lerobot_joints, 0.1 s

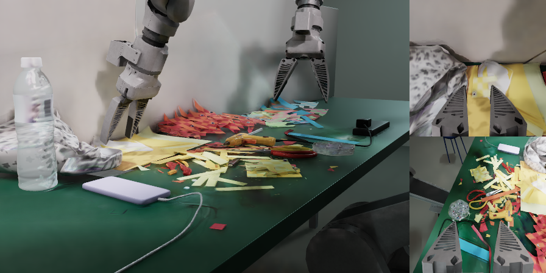R joints 41 -59 -122 -116 40 -27 57, 429 -109 122, -9 36 -93, 97 25 0, 119. L joints 8 33 51 -60 -96 62 43, 728 254 50, 46 1 -89, 3 -100 0, 71. Camera -28 1022 239, 55 -82 -18, -83 -55 0
{"right_j1.pos": 40.8, "right_j2.pos": -58.7, "right_j3.pos": -121.6, "right_j4.pos": -115.6, "right_j5.pos": 39.8, "right_j6.pos": -26.7, "right_j7.pos": 56.6, "right_grip.pos": 99, "left_j1.pos": 8.5, "left_j2.pos": 33.1, "left_j3.pos": 50.7, "left_j4.pos": -60.1, "left_j5.pos": -95.9, "left_j6.pos": 62.2, "left_j7.pos": 43.0, "left_grip.pos": 59}

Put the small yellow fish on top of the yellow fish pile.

{"right_j1.pos": 40.5, "right_j2.pos": -58.6, "right_j3.pos": -121.8, "right_j4.pos": -115.5, "right_j5.pos": 39.8, "right_j6.pos": -26.4, "right_j7.pos": 56.6, "right_grip.pos": 100, "left_j1.pos": 7.7, "left_j2.pos": 31.7, "left_j3.pos": 51.9, "left_j4.pos": -57.8, "left_j5.pos": -94.1, "left_j6.pos": 61.2, "left_j7.pos": 40.9, "left_grip.pos": 59}
